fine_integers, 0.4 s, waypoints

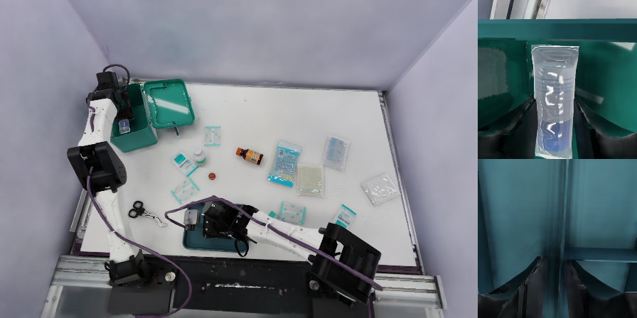R 154 80 23, -2 49 -87, 100 2 -1, 17. L 561 504 29, 41 35 -84, 37 -91 -20, 35. Camera 49 10 866, 39 2 -92, 5 -100 0
15352,8028,2329,-19174,-19431,-4889,1738,56095,50387,2891,-27293,-4499,-6902,3489

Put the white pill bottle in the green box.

15360,8025,2328,-19178,-19433,-4892,1802,56133,50202,4891,-27209,-4513,-7135,3582
